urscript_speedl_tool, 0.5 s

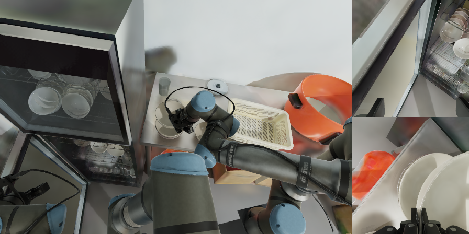R 100 761 476, -17 95 26, -54 -31 79, 5. L -466 766 147, -29 85 44, 84 0 55, 88. Camera 939, 9 82 57, 99 -10 0

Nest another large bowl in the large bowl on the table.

speedl(in_tool([-0.003, -0.004, 0.032, 0.00, 0.00, 0.01]), a=5) # right
rq_move(255) # right
speedl(in_tool([0.000, 0.000, 0.000, 0.00, 0.00, 0.00]), a=5) # left
rq_move(0) # left
